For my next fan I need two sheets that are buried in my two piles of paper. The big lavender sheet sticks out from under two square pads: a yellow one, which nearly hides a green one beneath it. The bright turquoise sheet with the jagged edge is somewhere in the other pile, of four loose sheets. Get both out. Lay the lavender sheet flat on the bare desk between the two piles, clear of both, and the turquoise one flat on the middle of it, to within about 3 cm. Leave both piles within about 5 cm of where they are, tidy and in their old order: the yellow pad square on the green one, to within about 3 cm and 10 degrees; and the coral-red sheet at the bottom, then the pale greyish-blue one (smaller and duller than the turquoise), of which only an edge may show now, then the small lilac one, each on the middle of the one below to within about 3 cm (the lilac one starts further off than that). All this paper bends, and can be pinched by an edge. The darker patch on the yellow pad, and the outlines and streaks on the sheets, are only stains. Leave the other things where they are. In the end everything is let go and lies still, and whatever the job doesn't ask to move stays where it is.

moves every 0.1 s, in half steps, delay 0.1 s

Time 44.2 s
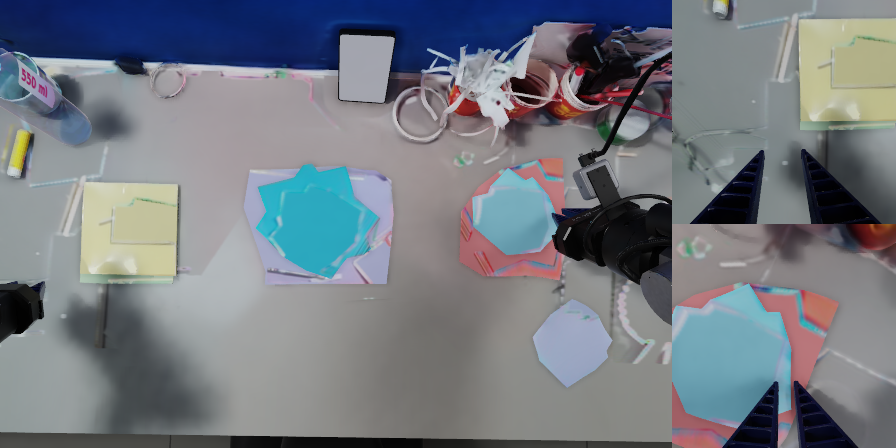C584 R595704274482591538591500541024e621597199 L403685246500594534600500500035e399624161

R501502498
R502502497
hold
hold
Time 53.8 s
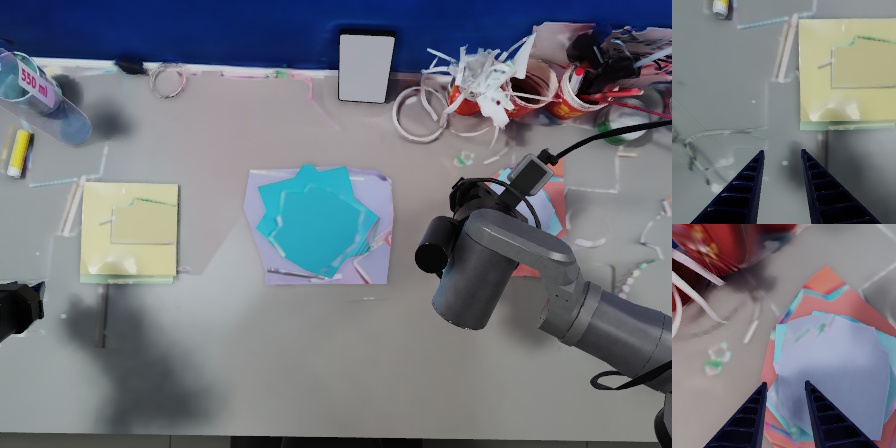C584 R571704280537582544577500437035e597618217 L403685246500594534600500500035e399624161

R514416459
R510398451
R508396450
R502440472
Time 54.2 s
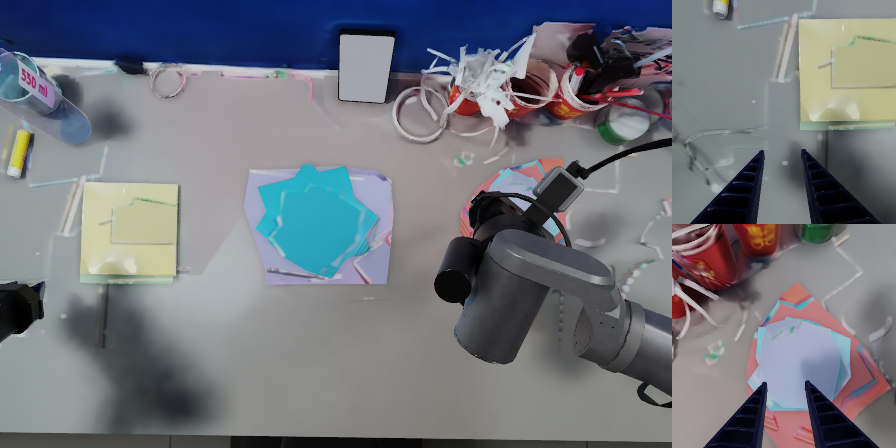C584 R574687271537582544577499436035e604612216 L403685246500594534600500500035e399624161

R496482495e509484501
Re502490504
hold
hold
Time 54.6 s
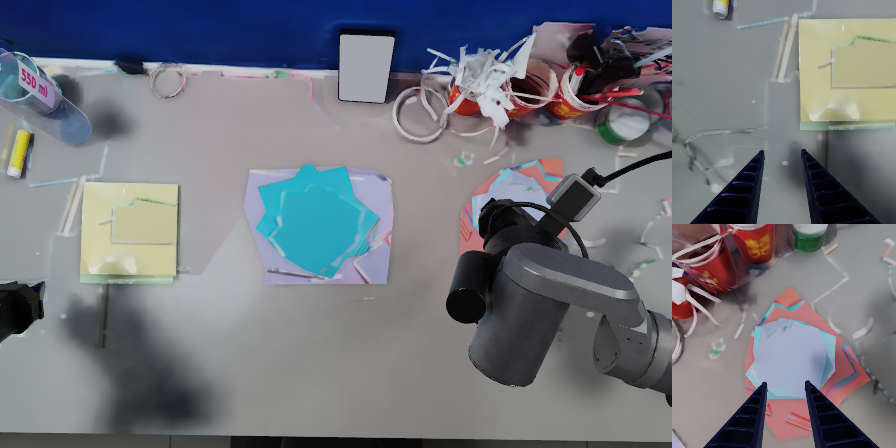C584 R574682269537582544577499436035e607608215 L403685246500594534600500500035e399624161

hold
hold
hold
hold
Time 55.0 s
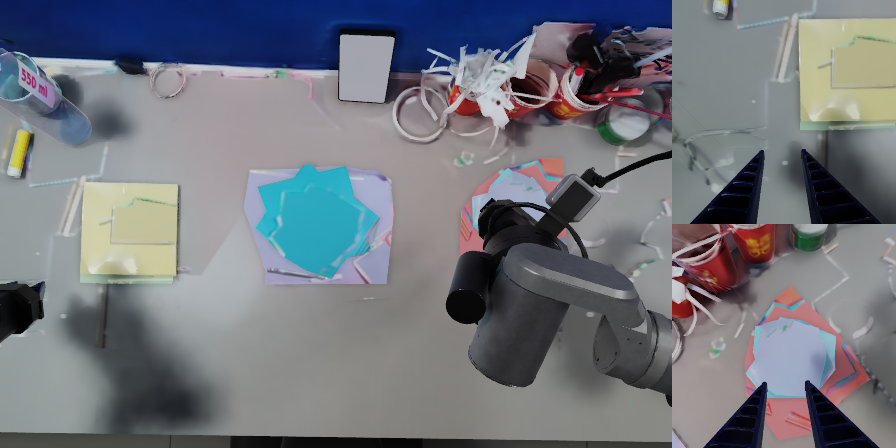C584 R574682269537582544577499437035e607608215 L403685246500594534600500500035e399624161

hold
hold
hold
hold
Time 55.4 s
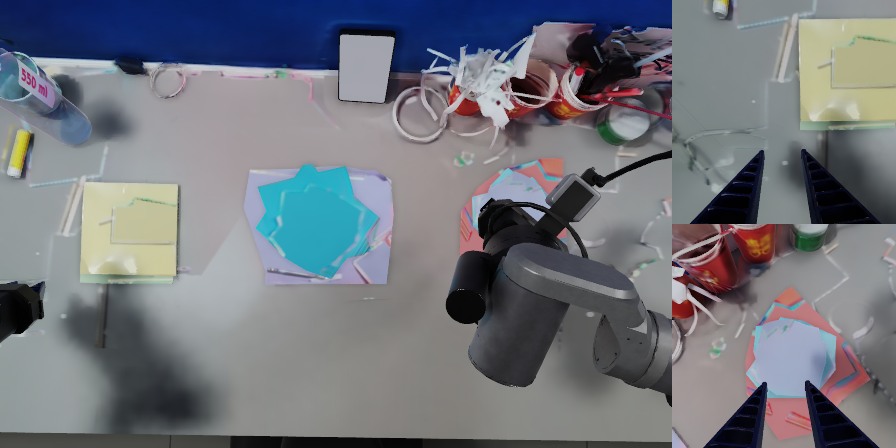C584 R574682269537582544577500437035e607608215 L403685246500594534600500500035e399624161

hold
hold
hold
hold
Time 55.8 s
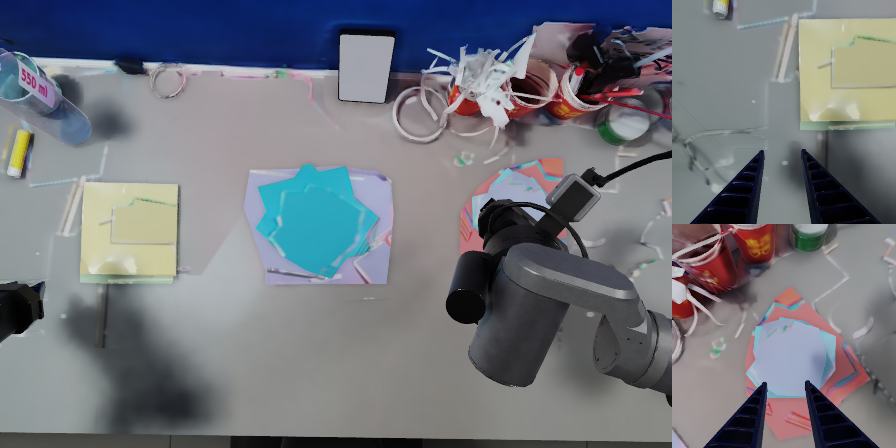C584 R574682269537582544577499437035e607608215 L403685246500594534600500500035e399624161

done
